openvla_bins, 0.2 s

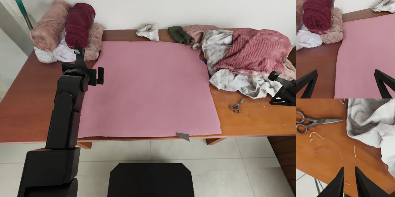R 544 12 570, -6 42 91, 76 -57 31, 19. L -254 -125 563, -10 -48 87, 98 9 16, 99. Base. Camera 567, 1 -51 -86

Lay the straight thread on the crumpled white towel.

131 121 137 123 122 117 50 128 128 128 128 128 128 253 128 128 128
